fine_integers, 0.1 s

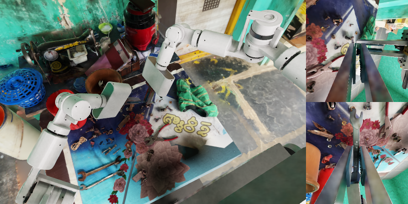R 497 -89 154, -13 42 -90, -99 -5 12, 9. L 502 -39 181, 7 -74 -67, 12 -66 74, 4. Camera 92 96 893, 45 -24 -86, -46 -89 0
49733,-8943,15376,-20565,20040,5860,894,50212,-3910,18086,22941,1719,224,404

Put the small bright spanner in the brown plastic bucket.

49734,-8886,15612,-20529,20007,5920,4164,50212,-3910,18086,22941,1719,223,0
